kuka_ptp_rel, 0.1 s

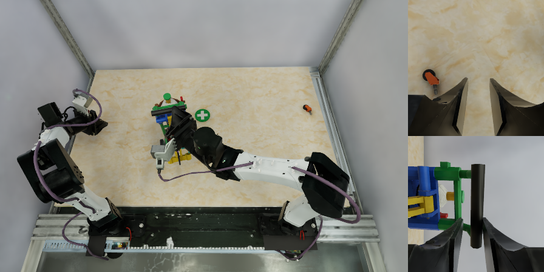R joints 65 86 55 30 17 -91, 289 75 304, 69 73 -3, 2 2 100, 26. L joints 32 94 57 -12 52 37, 387 403 113, 76 -45 -47, -48 -88 8, 30. Camera -158 -46 946, 49 4 -87, 1 -100 -4

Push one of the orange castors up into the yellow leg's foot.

R: PTP_REL {A1 0.10, A2 -0.02, A3 -0.05, A4 0.03, A5 0.08, A6 0.00}
R: GRIP(22.7)
L: PTP_REL {A1 0.02, A2 2.24, A3 1.97, A4 -0.65, A5 -2.54, A6 0.17}
L: GRIP(30.4)
